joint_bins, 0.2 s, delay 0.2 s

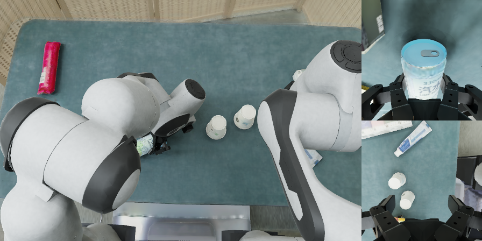R joints -1 -41 -1 -153 0 112 44, 329 -257 327, 0 1 -100, -100 1 0, 85. L joints -28 18 -2 -141 21 130 -31, 335 117 33, -24 44 -86, -88 -48 0, 51. Camera 51 -1 1100, 33 1 -94, 5 -100 1

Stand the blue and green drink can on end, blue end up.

128 128 128 128 128 128 128 255 132 103 128 124 120 119 141 34
